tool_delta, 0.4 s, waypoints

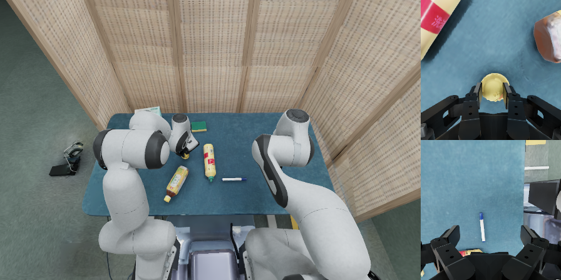R 276 843 440, 0 100 2, -5 2 -100, 85. L -131 1121 642, 0 100 0, -72 0 -70, 29. Camera 1163, 1 84 55, 100 -1 0

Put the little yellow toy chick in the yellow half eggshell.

R500500500 L501502498500500500471
